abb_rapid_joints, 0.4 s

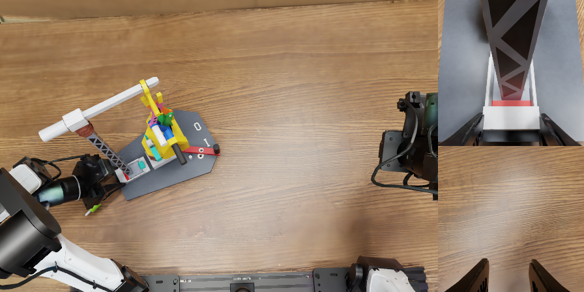R joints -8 63 69 -71 -1 0, 247 -283 237, 44 -6 -89, -13 -99 0, 32. L joints 41 111 51 -47 49 110, 266 306 24, 36 -70 -61, -89 -45 0, 42. Camera 34 27 900, 33 2 -94, -4 -100 -4
T_ROB_R: MoveAbsJ [-7.7,63.0,69.1,-71.1,-0.8,0.4], vmax, fine, tool0;
T_ROB_R: g_MoveTo 31.8;
T_ROB_L: MoveAbsJ [40.6,111.4,51.2,-46.6,49.4,109.6], vmax, fine, tool0;
T_ROB_L: g_MoveTo 42.4;

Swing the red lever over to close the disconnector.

T_ROB_R: g_MoveTo 32.0;
T_ROB_L: MoveAbsJ [34.4,112.8,53.6,-44.9,51.8,106.3], vmax, fine, tool0;
T_ROB_L: g_MoveTo 0.0;
